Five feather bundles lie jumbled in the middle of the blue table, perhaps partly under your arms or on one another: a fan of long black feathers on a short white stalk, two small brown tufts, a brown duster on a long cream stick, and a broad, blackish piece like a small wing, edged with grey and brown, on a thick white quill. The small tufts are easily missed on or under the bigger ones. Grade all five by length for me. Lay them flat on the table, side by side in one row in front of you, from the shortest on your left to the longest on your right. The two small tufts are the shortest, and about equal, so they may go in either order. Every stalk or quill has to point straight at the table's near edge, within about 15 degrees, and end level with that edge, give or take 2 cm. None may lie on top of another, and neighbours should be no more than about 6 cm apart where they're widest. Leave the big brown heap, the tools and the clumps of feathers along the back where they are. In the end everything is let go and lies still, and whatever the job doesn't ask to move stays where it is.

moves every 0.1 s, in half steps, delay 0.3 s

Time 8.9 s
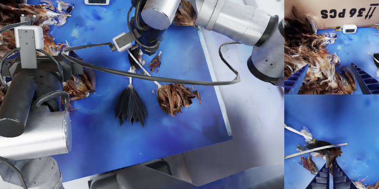C569 R537664336493600503449494586009e593576299 L474631314492559581599499511103e490627208

R498484500
R500484500
R500488500
R500494500e498488502
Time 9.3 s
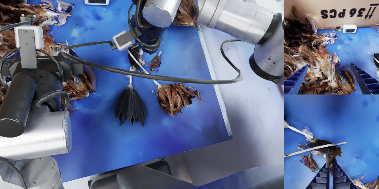C569 R537662336493600503449494586009e594575299 L474631314492559581599499511103e490627208

Re496488502
hold
hold
hold
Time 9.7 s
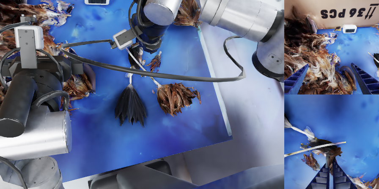C569 R537660336493600503449494586009e594574300 L474631314492559581599499511103e490627208

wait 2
R500500500498526500492
R498500500496552502492
R498500500494566502492
R498500500494574502492
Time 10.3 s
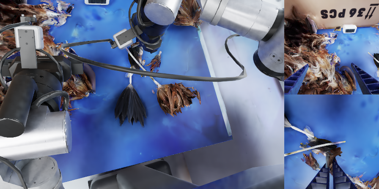C569 R538660336493600503452494588009e594573300 L474631314492559581599499511103e490627208

R498500500496570502492
R498500498496562502492
R499482484496540502492
R498466468498520500492
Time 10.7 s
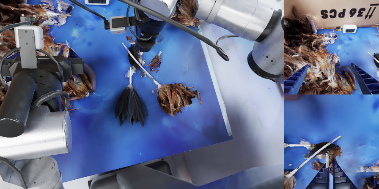C569 R537660336493600503500497600009e592573299 L474631314492559581599499511103e490627208

R493442446498522498492e527490510
R490426425498528498492e525486509
R488444421498528500492
R492470425498526500492
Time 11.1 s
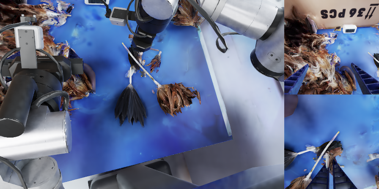C569 R538655332494600503529498596009e593572300 L474631314492559581599499511103e490627208

R495486440498520498492
R497494440498522498492
R496498432498528498492
R495500440498522498492
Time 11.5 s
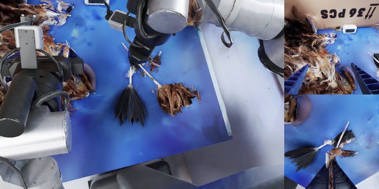C569 R536646319496600504547499588009e597570301 L474631314492559581599499511103e490627208

R495502440498522498492
R496502432498526498492e494492500
R496502438498520498492e492486502
R497498442500522498492
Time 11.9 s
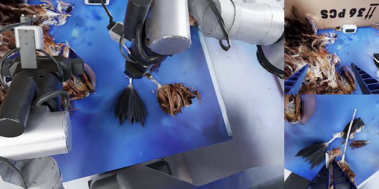C569 R535645305498600503565499576009e597571301 L474631314492559581599499511103e490627208

R496500434500528498492
R496500438500520498492
R497502440500520498492
R498502432500528496492e478490497
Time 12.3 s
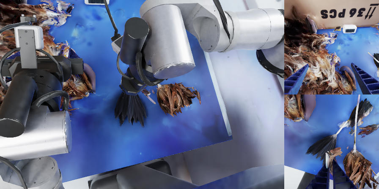C569 R535645295500600503577499564009e595571301 L474631314492559581599499511103e490627208

R498502438498522496492e478484497
R497506444500520498492
R498514436500526498492
R497514442500520498492
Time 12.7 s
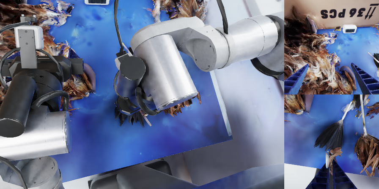C569 R534645281502600503588497547009e592571300 L474631314492559581599499511103e490627208

R499530454500516498492
R499550456500516498492e479516489
R501560450500518498492e477522485
R501536474502510498492
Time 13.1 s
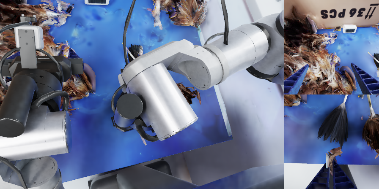C569 R533648269504600503595496530009e586572298 L474631314492559581599499511103e490627208

R501540474498508498492
R498552470500512498492
R502558466500512498492
R501542476500508498492
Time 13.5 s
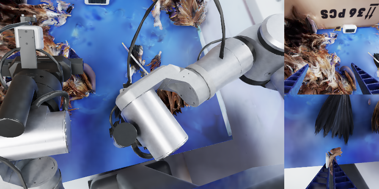C569 R533656262505600503598495521009e583576296 L474631314492559581599499511103e490627208

R503536488
R500534492
R502532496
R500524496
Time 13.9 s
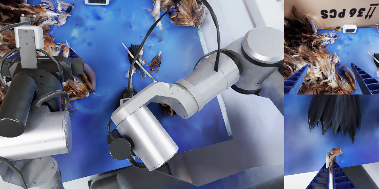C569 R532666256506600503599494513009e581582292 L474631314492559581599499511103e490627208

R500520498500502500492
R500516496
R502514496
R500512498
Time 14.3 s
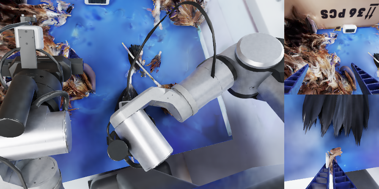C569 R532672256506600503599494512009e580585291 L474631314492559581599499511103e490627208

R500514498
R500514498
R500508498
R500504498498500500529
